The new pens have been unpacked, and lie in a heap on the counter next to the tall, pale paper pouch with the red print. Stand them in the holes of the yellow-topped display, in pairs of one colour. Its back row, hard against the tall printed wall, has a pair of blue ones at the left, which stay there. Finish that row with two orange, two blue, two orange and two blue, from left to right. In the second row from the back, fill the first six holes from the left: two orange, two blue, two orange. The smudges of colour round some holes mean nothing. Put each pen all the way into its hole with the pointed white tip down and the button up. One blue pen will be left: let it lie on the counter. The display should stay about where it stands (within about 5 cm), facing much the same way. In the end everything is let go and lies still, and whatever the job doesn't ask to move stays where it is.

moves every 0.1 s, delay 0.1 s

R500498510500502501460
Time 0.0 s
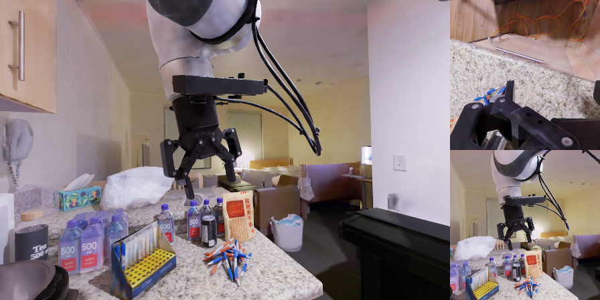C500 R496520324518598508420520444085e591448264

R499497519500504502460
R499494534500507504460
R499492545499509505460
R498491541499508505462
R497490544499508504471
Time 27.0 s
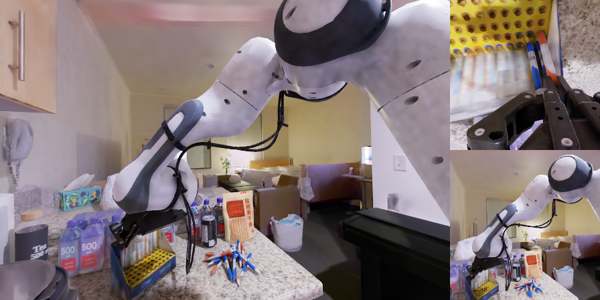C500 R422570374449585515453487413009e541461315

hold
R500499501501499500514
R500499501501499500508
R500499501500499500507
hold
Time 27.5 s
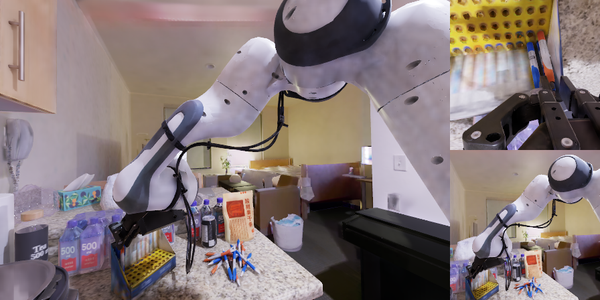C500 R422570375449585515453487413018e541461315

hold
hold
hold
hold
hold
hold
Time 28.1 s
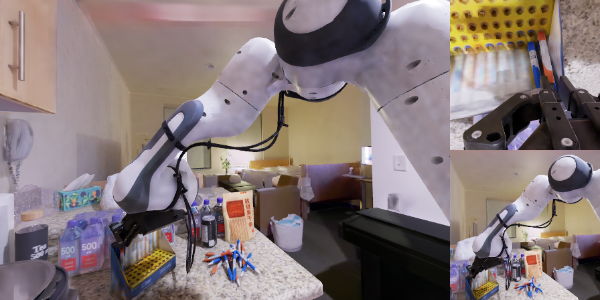C500 R422570375449585516454488412017e541461316

hold
R501495497
R504491497
R511483495499500498500
R519475493499499495500
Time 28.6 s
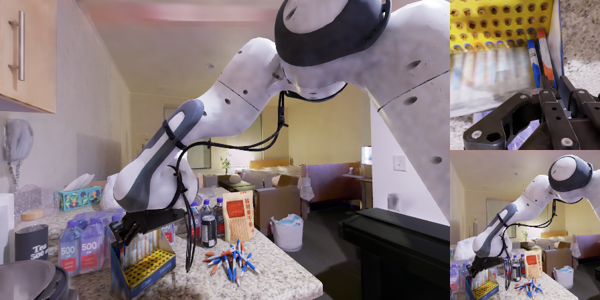C500 R421569375448584515454488412017e541461316

R533473493499497489507
R546474494499496483507
R546479497499496483505
R550488504499496483500
R550497509499496482500
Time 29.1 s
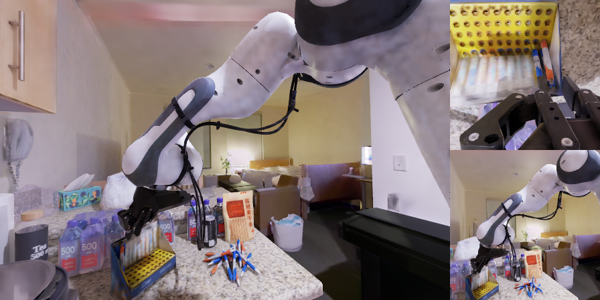C500 R431561374460591511457491410024e547456311

R550503513499496482500
R549506518499495482500
R548507521498495482500
R548507522498494482500
R547507523498494482500
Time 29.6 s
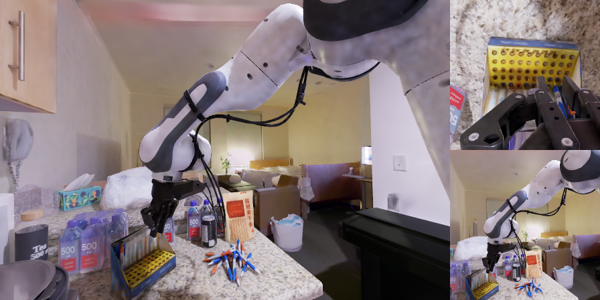C500 R448563379480598506462497408024e551454310

R545509524498494482500
R544510525498494482500
R530509519498496487500
R530509520498496487500
R533510521498496485500
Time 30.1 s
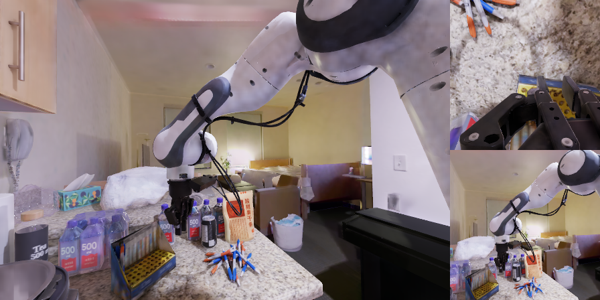C500 R464566386499600501468501405024e551456314

R539510524498495483500
R530508521498496487500
R531508522498496487500
R534509523498496486500
R540510525497495484500
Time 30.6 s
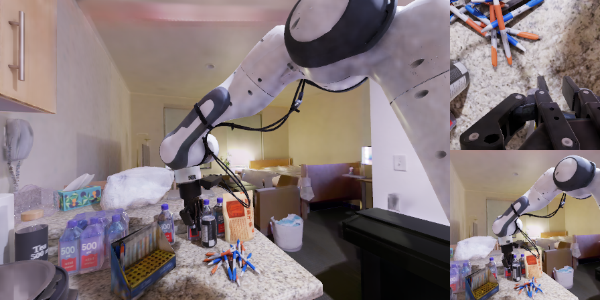C500 R477569392515599497474501403024e549458318

R531508521498496487500
R531511522498496486500
R532513522497495485500
R533514522497495484500
R526512520498496487500
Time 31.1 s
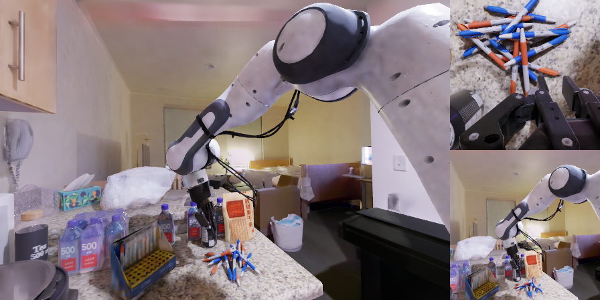C500 R489572398530595494480500402024e547461323

R518515516499497488500
R512516512499497489500
R509517509500497489500
R507516508500497490500
R505513507501498491500
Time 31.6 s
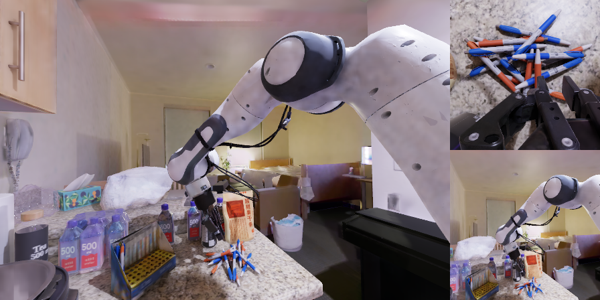C500 R497579402543590491485498401024e543467328

R504510507501498492500
R503507507502498493500
R503506507502498493500
R504506506502498493500
R504505506502498494500
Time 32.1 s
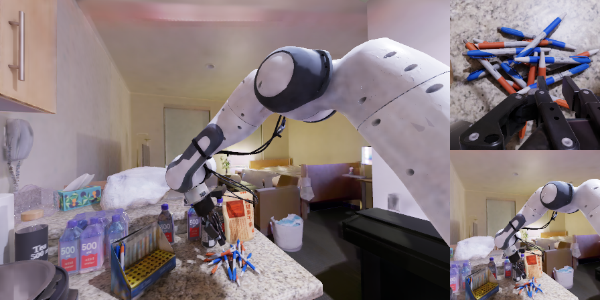C500 R498583403548587491486497401024e541471331

R503503506502499495500
R502501506502499495500
R502498506502499496500
R501498505503499496500
R501497505503499496500
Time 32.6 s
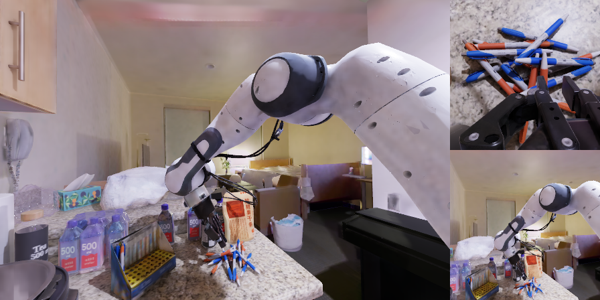C500 R499585403550586490487496401024e540473332

R501498505503499496500
R500498503502500497500
R500500502
hold
hold
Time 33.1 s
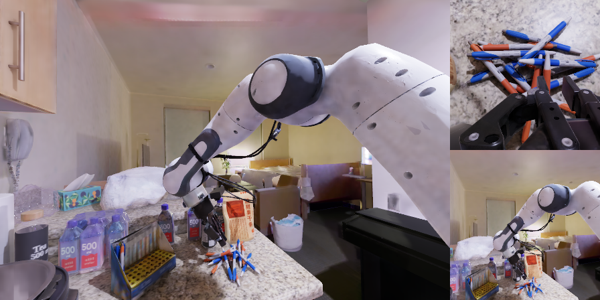C500 R499585404553584493489498401024e538473331

hold
hold
hold
hold
R502508499
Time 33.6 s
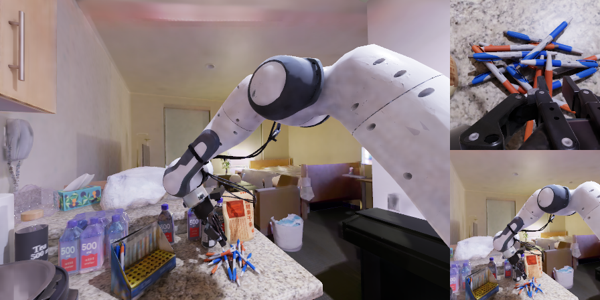C500 R499585404553584493488499401024e538474331

R504514499
R505519500501500501500
R506520500
R505519500
R505517500
R504513500
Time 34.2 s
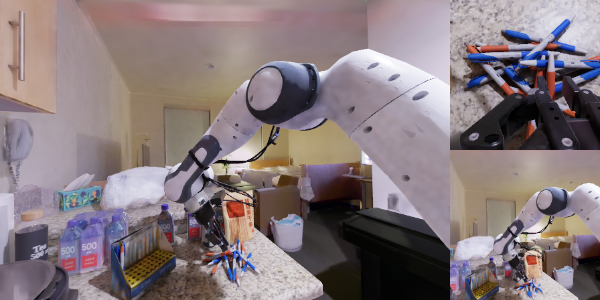C500 R500589404554584492487499401024e537475333

R504512500
R504512500501499503500
R504511500501499503500
R504510500
R503510500
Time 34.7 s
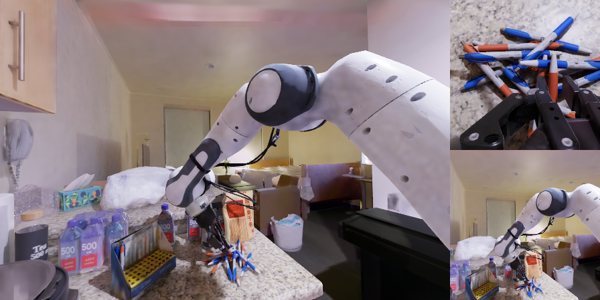C500 R502593404555584493487500401024e537476333

R503508500
R502507500
R502506500
R502505500
R502505500
R502505500
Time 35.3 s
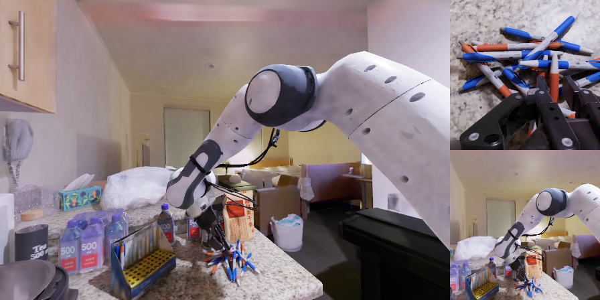C500 R502594404555584493487500401024e537476333

R502503499
R502501498
R500498498
R500498498
R500498498
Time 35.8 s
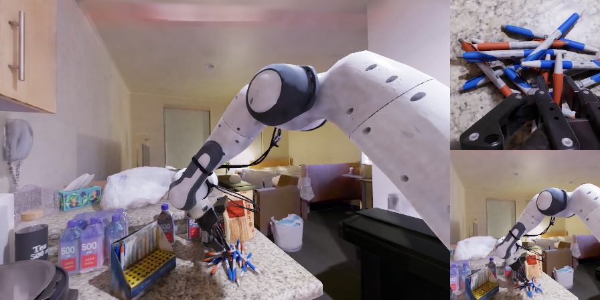C500 R502596404553585494488500401024e537476333

R500498498
R500498499
hold
hold
hold
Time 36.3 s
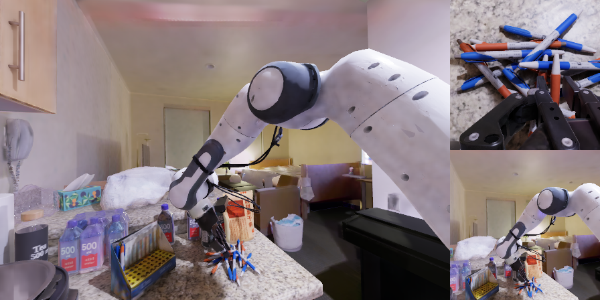C500 R502595404552585494488500401024e538475333

hold
hold
R500501500499500500477
R500501500499500500477
R500501500499500500480
R500500500499500500490
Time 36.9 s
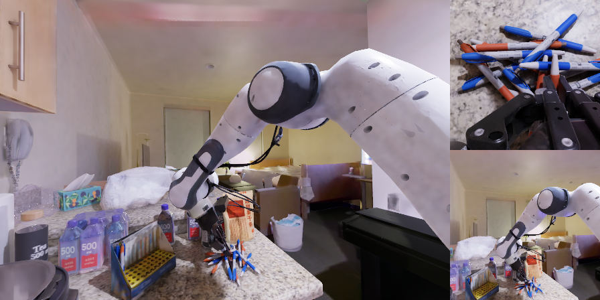C500 R503595404552585494488500401010e538475333

R499496500500500500492
R499492500500500500492
R499482499499500500492
R500473499
R504464488498497503492
R508459478498494507492
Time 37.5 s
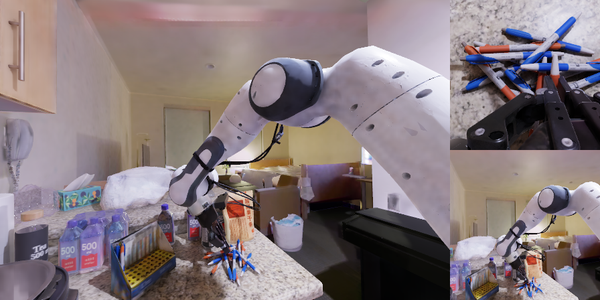C500 R502593404552585494487501401009e539474332

R514466464497490512492
R518476454497487516492
R518486457497489515492
R520493454497488515492
R520498452497487516492
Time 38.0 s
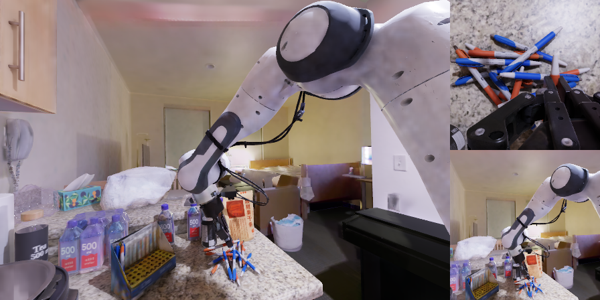C500 R505582396542591498498499400009e549461322

R516500460498489514492
R517503458499488515492
R516507458500487516492
R513506464500489514492
R511516472500492511492
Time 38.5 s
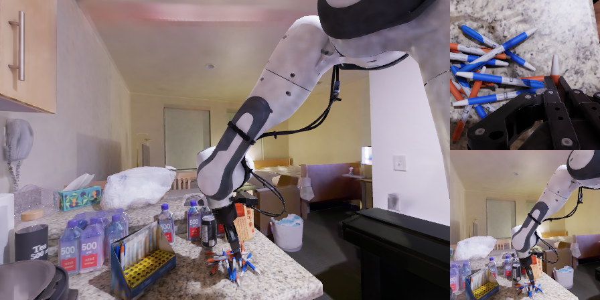C500 R510584382527596502514498401009e560451310

R507522482500495508492
R503521489500496506492
R500522496499498504492
R498521501499499503492
R496520505
